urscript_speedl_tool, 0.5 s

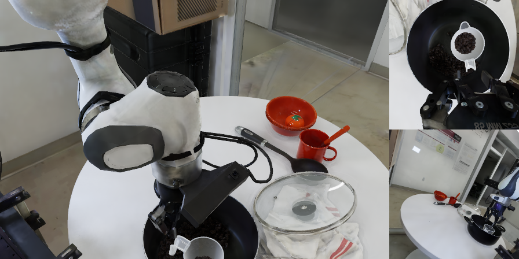R -28 596 422, 2 100 1, -68 2 -74, 50. Camera 737, 0 63 77, 100 0 0

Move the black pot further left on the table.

speedl(in_tool([-0.070, 0.053, -0.010, 0.00, 0.01, 1.16]), a=5)
rq_move(130)
